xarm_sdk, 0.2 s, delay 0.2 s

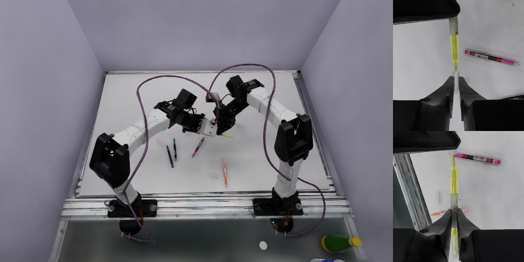R 291 -59 144, -23 67 -71, 81 -27 -52, 8. L 305 23 145, 10 -63 -77, -88 30 -36, 9. Camera -167 45 951, 49 -1 -87, -1 -100 0
right.set_servo_cartesian([290.8, -58.5, 144.1, -143.9, -28.8, 52.2])
right.set_gripper_position(84)
left.set_servo_cartesian([305.0, 22.6, 145.4, -154.9, -32.1, -122.6])
left.set_gripper_position(85)

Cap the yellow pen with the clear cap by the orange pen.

right.set_servo_cartesian([290.5, -58.6, 144.1, -143.9, -28.7, 52.2])
right.set_gripper_position(0)
left.set_servo_cartesian([302.1, 12.5, 144.2, -155.0, -32.0, -123.0])
left.set_gripper_position(0)
